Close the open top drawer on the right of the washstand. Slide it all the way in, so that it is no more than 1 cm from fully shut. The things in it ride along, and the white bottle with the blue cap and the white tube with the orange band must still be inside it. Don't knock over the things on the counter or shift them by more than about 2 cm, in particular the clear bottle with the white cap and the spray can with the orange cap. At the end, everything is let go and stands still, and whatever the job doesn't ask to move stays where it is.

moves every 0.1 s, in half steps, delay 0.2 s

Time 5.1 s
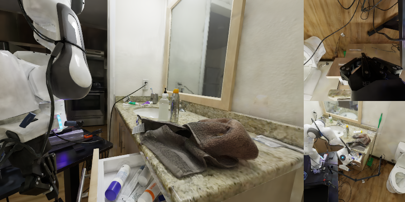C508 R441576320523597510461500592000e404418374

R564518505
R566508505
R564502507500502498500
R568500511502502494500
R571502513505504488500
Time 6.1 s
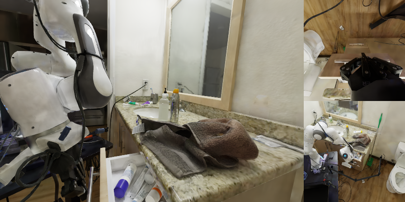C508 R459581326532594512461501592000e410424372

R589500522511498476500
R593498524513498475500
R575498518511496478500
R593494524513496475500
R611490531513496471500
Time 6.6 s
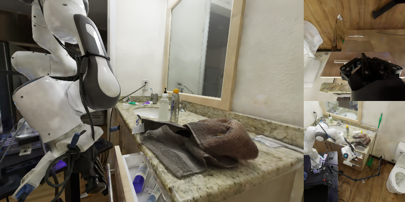C508 R472582332542589516462501592000e411427369

R607486531513496473500
R616482536513496471500
R618478536513496473500
R615476533511496473500
R603478529511496474500
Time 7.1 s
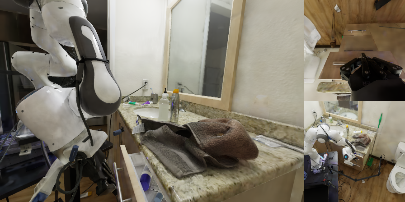C508 R479584335550584520462501593000e412430366

R591478524509496480500
R575478518507496484500
R560482511505496488500
R546490506502498492500
R540496506502498494500
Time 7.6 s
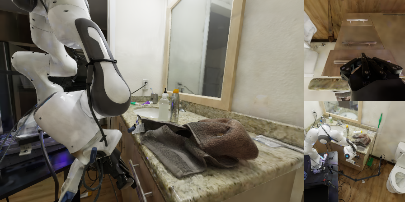C508 R492581340557579523461501592000e414432365

R538498508
R538500508
R532500505
R528500503
R522502501
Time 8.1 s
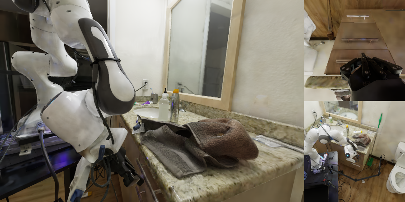C508 R496580341559577524461501592000e414433365

R520500501
R520500501
R520500501
R516500501
R514500501
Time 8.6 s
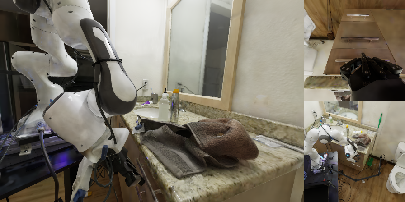C508 R497580341559577524460501592000e415433365

R512498501
R510496500
R508494502
R506492502
R506492502
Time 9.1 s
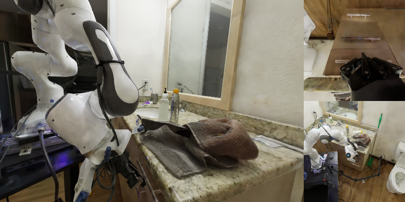C508 R498581341559577524460501592000e416434366

R478484491
R453478480
R447476477
R415448468
R385424467
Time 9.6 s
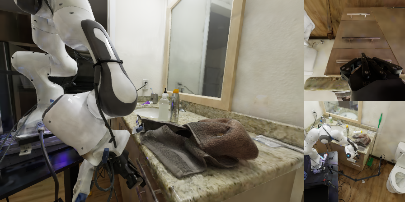C508 R498580340560576525461501592000e415433366

R381388474500498504540
R389358483500498504540
R414386500500498506540
R433428515500498506540
R447474524500498508540
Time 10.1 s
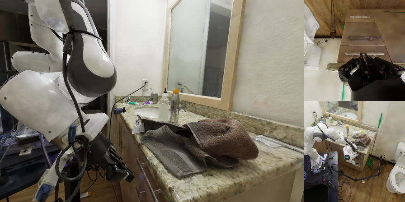C508 R488565331562575525461502592016e406424369

R451504524502498508540
R455514518502498508540
R459514514500498508540
R468508506500498506533
R478500499498500504524
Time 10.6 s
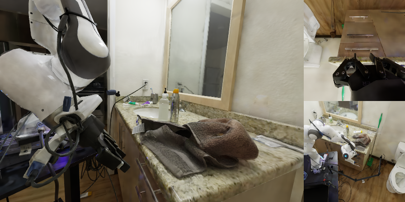C508 R484558333561575525461501592059e401417374

R488496495498502502516
R494494496498502500507
hold
hold
R504504498
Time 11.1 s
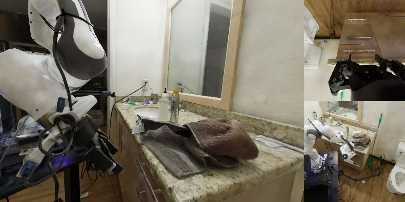C508 R480558333559576526460500592088e400416374

R504504500
R504504500
R502504498
R502504498
R502504498
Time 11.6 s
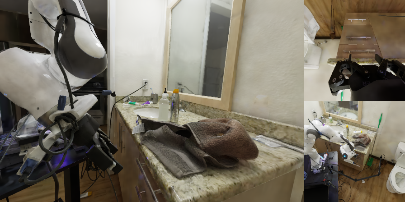C508 R480558333559577525460500592088e400416374

R502504498
R502504498
R502504498
R502504498
R504502498
R504502498
R504500498
R504500496
R502500496
R502500496
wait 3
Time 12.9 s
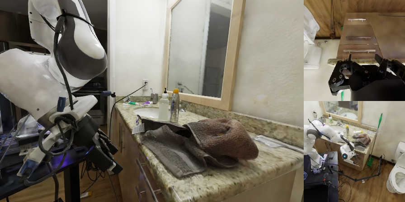C508 R480559333559576525461500592088e400416374

hold
hold
hold
hold
hold
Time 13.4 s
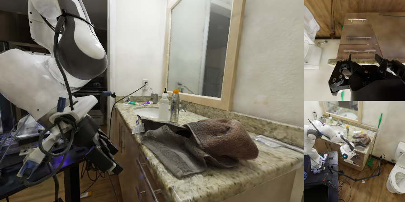C508 R480559333559576525461500592088e400416374

hold
hold
hold
hold
hold
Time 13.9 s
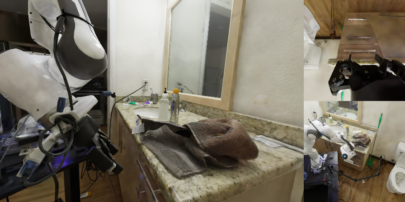C508 R480559333559576525461500592088e400416374

hold
hold
hold
hold
hold
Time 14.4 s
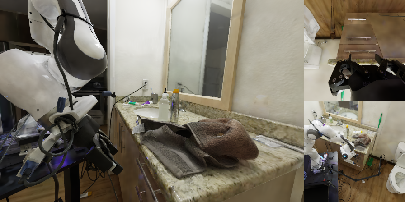C508 R480559333559576525461500592088e400416374

done
